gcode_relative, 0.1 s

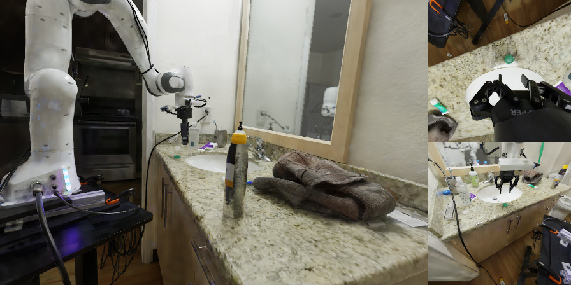R 491 -122 78, 3 -5 -100, 79 61 0, 59. Camera -241 -822 242, 80 58 -15, 59 -80 5

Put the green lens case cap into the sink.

G91 G1 X-2.1 Y2.9 Z-1.5 A-0.1 B0.0 C-0.2 S58.4
